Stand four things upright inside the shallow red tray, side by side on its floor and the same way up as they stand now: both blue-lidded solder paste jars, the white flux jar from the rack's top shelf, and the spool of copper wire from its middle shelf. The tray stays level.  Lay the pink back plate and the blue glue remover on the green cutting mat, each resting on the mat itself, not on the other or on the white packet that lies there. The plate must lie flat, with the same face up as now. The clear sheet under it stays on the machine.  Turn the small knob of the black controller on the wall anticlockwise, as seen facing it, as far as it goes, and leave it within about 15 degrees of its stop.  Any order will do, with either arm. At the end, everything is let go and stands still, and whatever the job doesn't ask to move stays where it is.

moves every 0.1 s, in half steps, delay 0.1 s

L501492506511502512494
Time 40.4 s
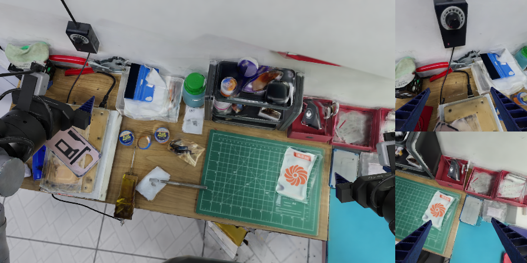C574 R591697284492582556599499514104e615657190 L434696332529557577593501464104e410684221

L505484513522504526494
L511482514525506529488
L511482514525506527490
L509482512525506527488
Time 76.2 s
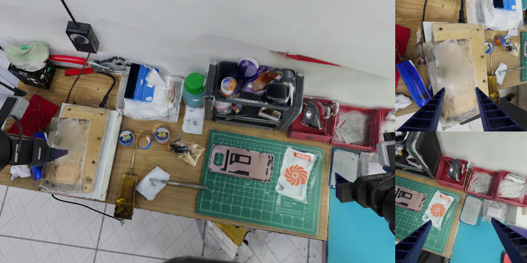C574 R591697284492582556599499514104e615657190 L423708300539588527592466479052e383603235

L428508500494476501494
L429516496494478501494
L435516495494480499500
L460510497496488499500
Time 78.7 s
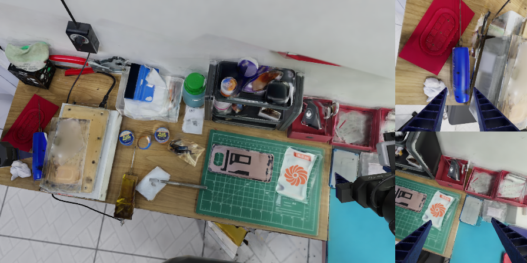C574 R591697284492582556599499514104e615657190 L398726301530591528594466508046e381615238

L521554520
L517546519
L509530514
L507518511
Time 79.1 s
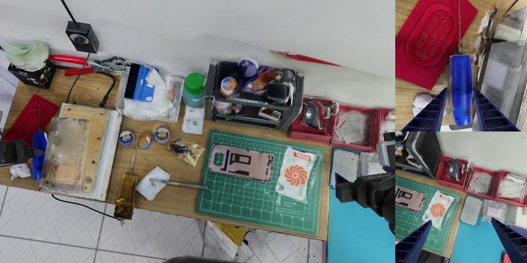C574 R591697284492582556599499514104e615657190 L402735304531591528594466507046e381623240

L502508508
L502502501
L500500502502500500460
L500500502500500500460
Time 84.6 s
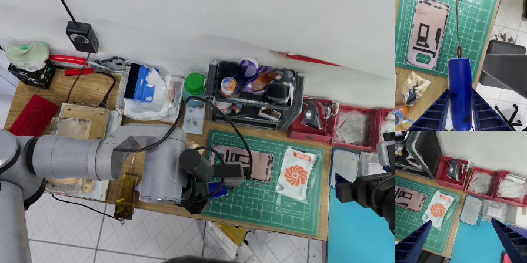C574 R591697284492582556599499514104e615657190 L512718275528596496502495400036e430652278

L560514484505524503490e569518505
L562516484507524503490e572518500
L557516481505522503490
L545530490505514503490
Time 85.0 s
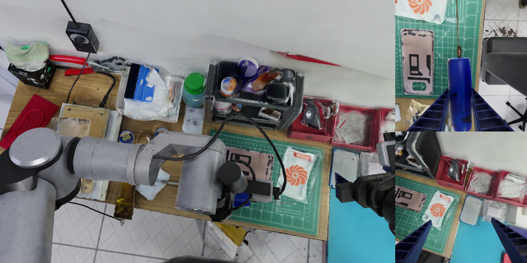C574 R591697284492582556599499514104e615657190 L525721271526596494484498401036e444655278

L536542496502508501490
L527542494
L521534495500502500490
L514522497
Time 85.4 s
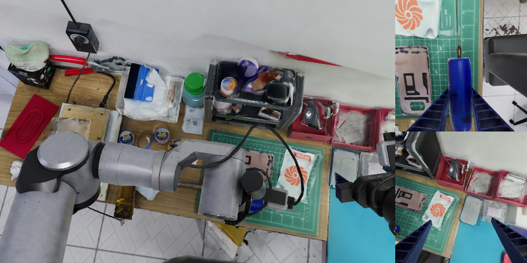C574 R591697284492582556599499514104e615657190 L531729270525597495480500402036e451657277

L508520498
L504522499
L501522498
L502518500
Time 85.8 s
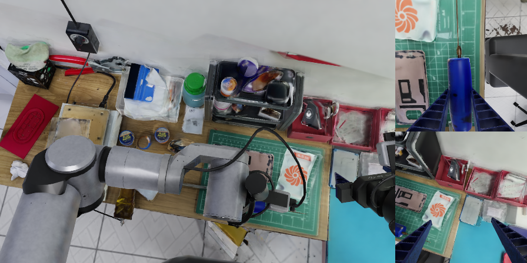C574 R591697284492582556599499514104e615657190 L532732270525597495480500402036e453659276

L504516499
L504514499
L502514500
L502514500
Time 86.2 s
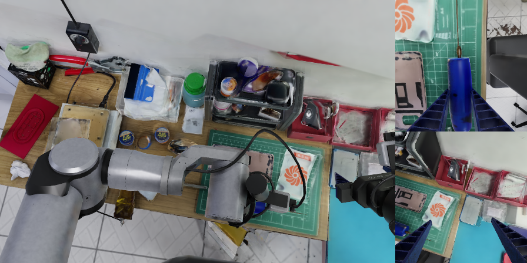C574 R591697284492582556599499514104e615657190 L533735270525597495480500402036e453660275

L502512500
L502506500500502500514
L500502500500502500514
L500502498500500500512
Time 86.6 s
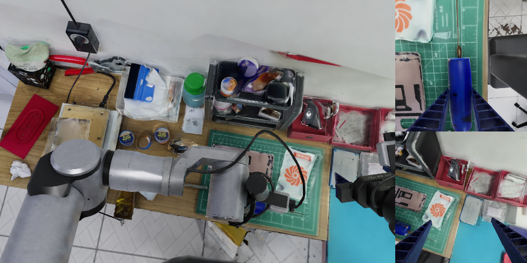C574 R591697284492582556599499514104e615657190 L533736270525597495480500402046e454660275

hold
hold
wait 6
L496488501
L494476501
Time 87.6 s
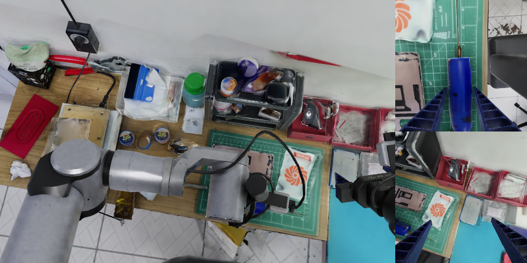C574 R591697284492582556599499514104e615657190 L533736269525597495480500402048e453660275

L493470504
L493468504
L493474504
L491474504
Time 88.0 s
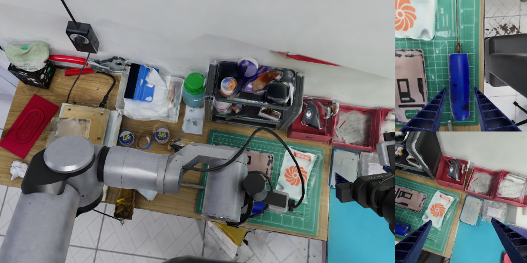C574 R591697284492582556599499514104e615657190 L531731269525597495480500402048e452658277

L487474505
L487472505
L486472503
L488470503
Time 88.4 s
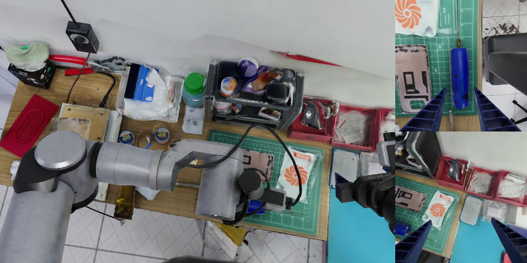C574 R591697284492582556599499514104e615657190 L528725270525597494480500402048e449655278

L487470505
L487472505
L491480504
L486484503500498500500
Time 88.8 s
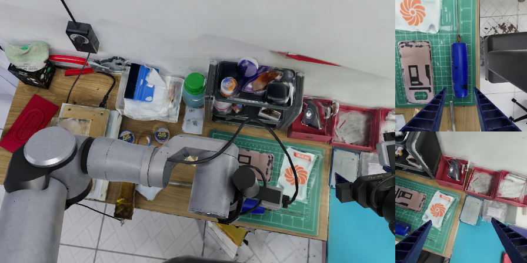C574 R591697284492582556599499514104e615657190 L526721270525597495480500402048e447653279

L479484505
L474484504500496500500
L476484503500494500500
L476482503
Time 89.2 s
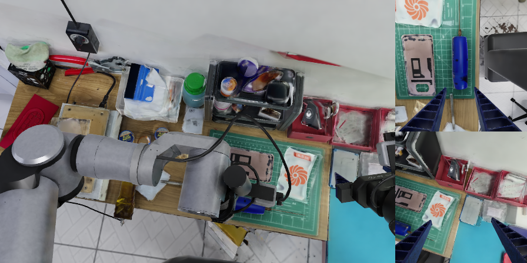C574 R591697284492582556599499514104e615657190 L522718271525597495483500401048e442652280

L476482503501496498500
L478486503e474502496
L476490503500496500500
L472492504500494500500
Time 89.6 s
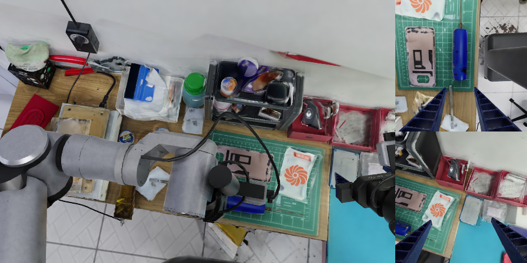C574 R591697284492582556599499514104e615657190 L517715272526596497485500401048e437651279

L470494505500494498500
L472494504500494498500
L472494504500494498500
L472494502500494498500
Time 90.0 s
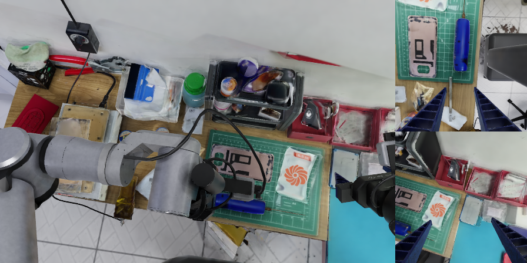C574 R591697284492582556599499514104e615657190 L511714273527596498490501401048e430651278

L472494502500492498500
L480494503
R493502504502498501490 L480494503501496498500
R485504508504498501490 L476494503501494498500
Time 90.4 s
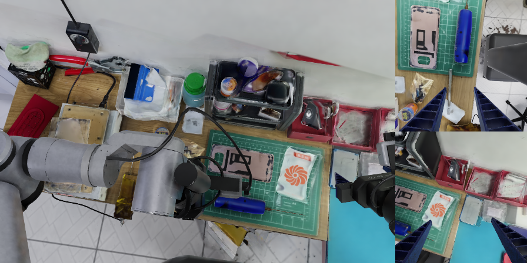C574 R590696285492582557599500515100e614658190 L506713273528596499494501400048e424650277

R481506508504498501494 L472494504500494500500
R479504509507496503500 L472494504500494498500
R479502509507496503500 L472494504500492498500
R479506507505496503500 L472494504500492498500
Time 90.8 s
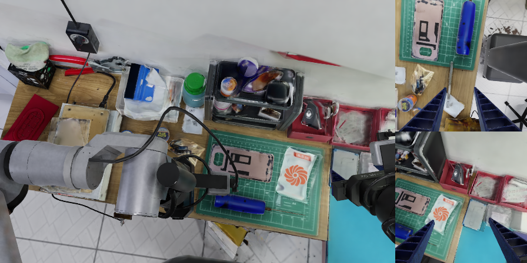C574 R587697286490580560599500516095e613659190 L501712274529596501498501400048e418649275

R479504509505496503500 L474494504501494498500
R485504508504498501500 L478496503e476504485
R481504508506498501484 L478494503500496500505e478504485
R474504512509496502484 L474494504500492500505
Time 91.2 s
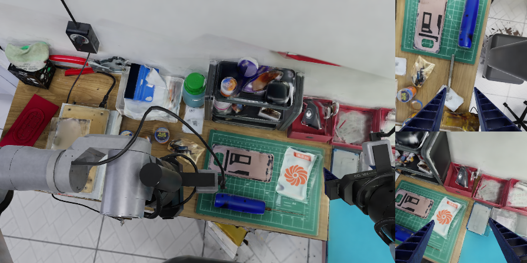C574 R583698288488577563598500519088e612662189 L495711275530595502503501400050e412648272

R472506511507494504491 L470494505500492498500
R472508511507494503500 L472494504500494498500
R474508512509496502500 L472494504501494498500
R472506511509496504500 L472494504501494498500
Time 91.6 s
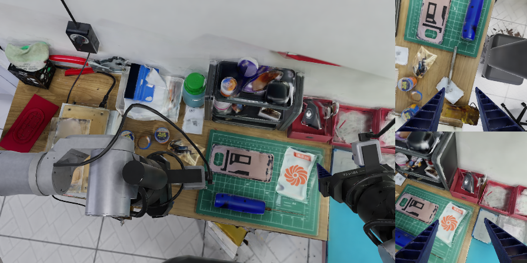C574 R578699291484573567598501522080e609665189 L489710276531595504508502400053e406646268

R474506510507496503500 L470496505500494500500
R478506509504496501500 L478496503
R476504512507494503485 L478496503500496498500
R474504512509494502485 L476494503501494498500
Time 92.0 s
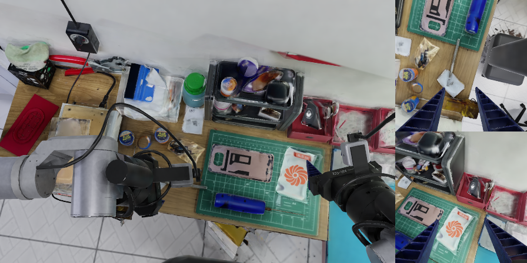C574 R573700293481570569597502525076e607668188 L484710277531595505511501401053e401644265

R476508510507496503492 L472494504501492498500
R474508510507496504500 L472494504500492498500
R474508512507496504500 L470494505500494500500
R474510512507496503500 L472494504502494500500
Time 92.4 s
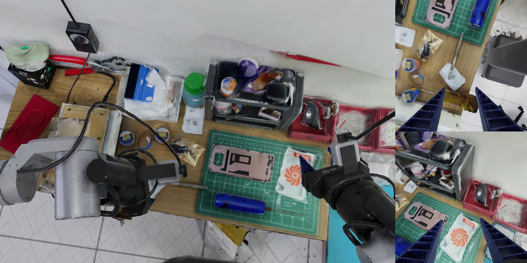C574 R568701296477565573596502528066e604671188 L479709277532595507516502401053e395640260

R474508512509496502500 L472494504500494498500
R478504509507496503500 L478496503
R479506507505496503485 L477496505502494500500
R478506511507496503485 L475496506501492498500
